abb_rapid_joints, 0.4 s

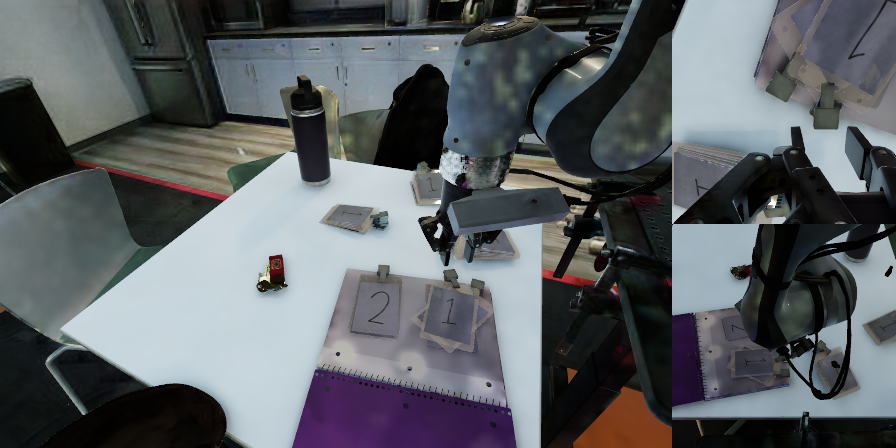R joints 22 30 -8 -146 -6 174 80, 412 96 67, -2 -6 -100, 87 49 -4, 36. Camera 403 541 467, 37 -70 -61, -91 -42 -7
MoveAbsJ [21.9,29.6,-7.9,-145.7,-5.9,173.9,79.8], vmax, fine, tool0;
g_MoveTo 35.7;

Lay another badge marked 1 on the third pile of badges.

MoveAbsJ [22.5,35.2,-8.1,-143.2,-6.2,178.2,79.5], vmax, fine, tool0;
g_MoveTo 35.6;
